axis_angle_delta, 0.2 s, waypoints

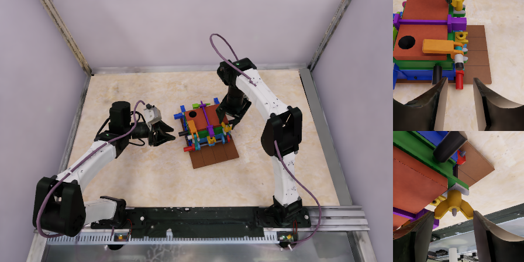R 330 -118 144, -7 0 -100, -54 -84 4, 49. L 270 97 180, 22 -94 -25, -97 -24 6, 32. Camera -159 -17 945, 49 3 -87, 0 -100 -3

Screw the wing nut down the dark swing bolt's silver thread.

right position: -0.2 0.0 -0.2; rotation: -0.06 -0.05 -1.00 22.6; gripper: 0.7
left position: 0.0 -0.1 0.0; rotation: 0.69 0.62 -0.37 0.7; gripper: 3.3
